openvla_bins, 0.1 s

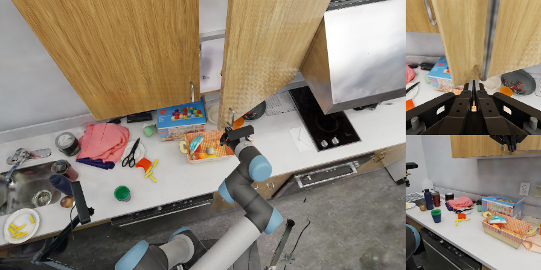R 106 -18 1049, -27 -46 85, 95 -29 15, 1. Camera 1431, 0 -47 -88

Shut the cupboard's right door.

121 117 134 128 129 129 0
